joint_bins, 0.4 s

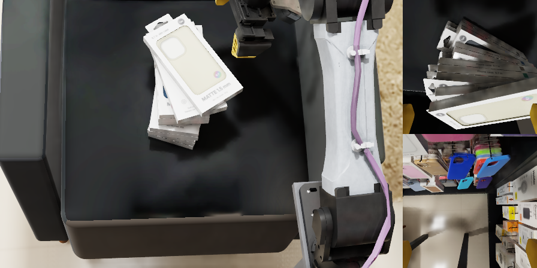R joints -13 77 98 -83 -6 -11, 274 -254 617, 47 0 -88, -1 -100 -1, 93. L joints 93 149 99 -44 -18 83, -75 641 187, -31 -8 -95, 16 -99 3, 93. Camera -271 14 1236, 11 38 -92, 99 -9 8

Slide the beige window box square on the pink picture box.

128 128 128 128 128 128 255 127 152 142 136 124 121 255
